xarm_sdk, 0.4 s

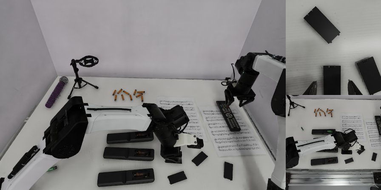R 439 -427 94, 4 0 -100, -5 100 0, 62. L 198 -132 46, -3 -44 -90, -99 10 -2, 46. Camera -176 7 670, 76 0 -65, 1 -100 2
right.set_servo_cartesian([439.2, -427.5, 93.5, -179.8, 2.2, -177.3])
right.set_gripper_position(563)
left.set_servo_cartesian([198.0, -131.6, 45.8, -178.9, -25.9, -96.4])
left.set_gripper_position(415)

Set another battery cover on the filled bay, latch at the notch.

right.set_servo_cartesian([439.3, -427.4, 93.7, -179.8, 2.2, -177.3])
right.set_gripper_position(562)
left.set_servo_cartesian([200.3, -130.1, 17.5, -178.8, -23.5, -96.4])
